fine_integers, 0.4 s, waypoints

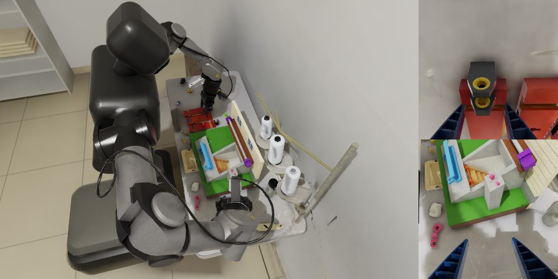R 289 -322 193, 18 68 -72, 98 -21 4, 52. L 308 314 14, -26 -1 -97, 5 -100 0, 42. Camera 115 -677 1085, 14 58 -80, 97 -23 0
28913,-32194,19300,-19802,-16173,-8404,5227,30839,31364,1442,31079,724,-4128,4183

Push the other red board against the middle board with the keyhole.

28904,-32218,19299,-19793,-16192,-8425,5297,30839,31364,1442,31080,724,-4128,5683
